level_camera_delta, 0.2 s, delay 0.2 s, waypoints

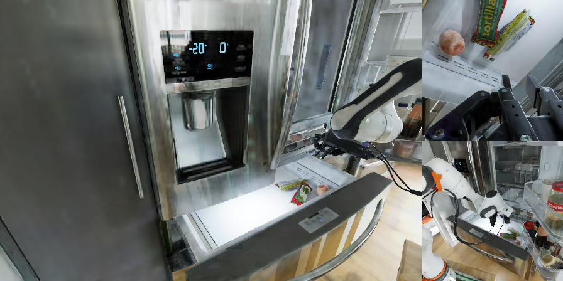R 458 438 763, -14 89 43, -88 -31 35, 24. Camera 747, -1 43 90, 100 2 0

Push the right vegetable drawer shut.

R477488536499499500499
